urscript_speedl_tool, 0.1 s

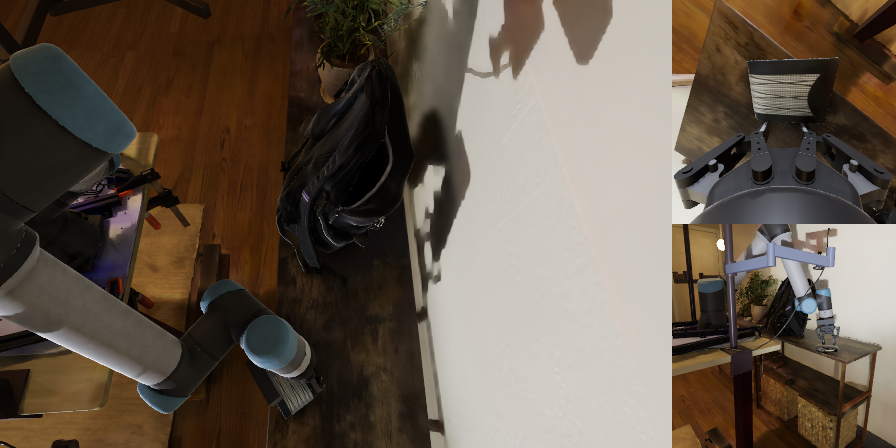R -54 869 71, 17 98 -6, -58 15 80, 45. Camera 903, 0 90 44, 100 0 0

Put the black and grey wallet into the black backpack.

speedl(in_tool([0.075, -0.055, 0.004, 0.06, 0.09, 0.59]), a=5)
rq_move(120)
